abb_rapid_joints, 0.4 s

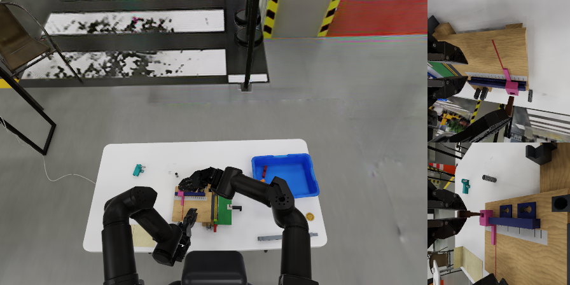R joints -81 -13 103 -67 119 -17 -28, 492 160 121, 2 73 -68, -100 3 0, 13. L joints 83 164 25 -124 -109 -25 -78, 376 97 79, 79 -27 -56, 59 4 81, 21. Camera 55 -30 1339, 49 2 -87, 1 -100 -2
T_ROB_R: MoveAbsJ [-81.4,-12.7,103.5,-67.0,119.2,-16.8,-28.2], vmax, fine, tool0;
T_ROB_R: g_MoveTo 13.5;
T_ROB_L: MoveAbsJ [82.9,163.5,25.1,-124.1,-108.7,-25.0,-78.0], vmax, fine, tool0;
T_ROB_L: g_MoveTo 21.5;

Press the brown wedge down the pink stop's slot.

T_ROB_R: MoveAbsJ [-81.3,-12.2,103.8,-66.8,119.3,-17.3,-27.8], vmax, fine, tool0;
T_ROB_R: g_MoveTo 0.0;
T_ROB_L: MoveAbsJ [82.9,163.4,25.2,-124.1,-108.7,-25.1,-78.0], vmax, fine, tool0;
T_ROB_L: g_MoveTo 22.4;
